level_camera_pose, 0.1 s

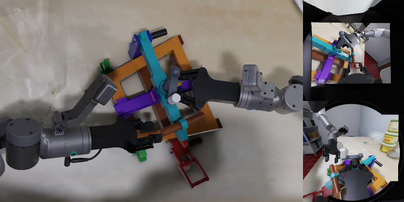R 178 702 208, -99 12 12, 11 -8 99, 20. L 136 718 110, 96 25 15, 28 -66 -69, 35. Camera 848, 18 96 23, 98 -18 0
R545675302401512512511492599020 L534679277596525515528434431035

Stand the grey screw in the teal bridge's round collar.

R545676302401512511510492599007 L534679277596525515528434431036
